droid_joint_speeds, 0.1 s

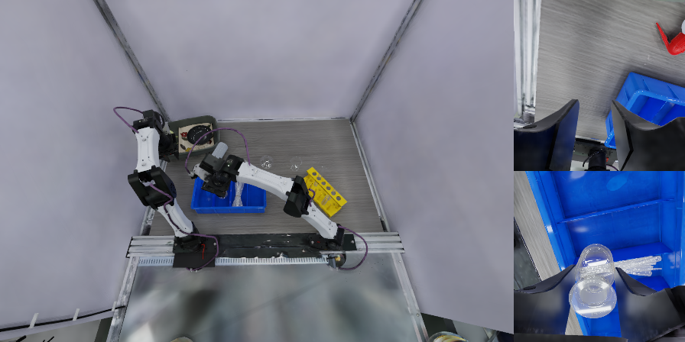R joints 66 136 139 -65 -5 -10, 208 188 151, 10 47 -88, 98 -22 -1, 45. L joints 17 108 107 -73 0 0, 363 418 188, 25 8 -96, 29 -96 -1, 37. Camera -165 6 966, 50 2 -87, -1 -100 -3

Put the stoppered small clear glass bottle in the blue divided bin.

[0.05, 0.25, 0.20, 0.34, 0.02, 0.05, 1.00, 0.03, -0.02, 0.01, 0.00, 0.07, 0.01, 0.57]
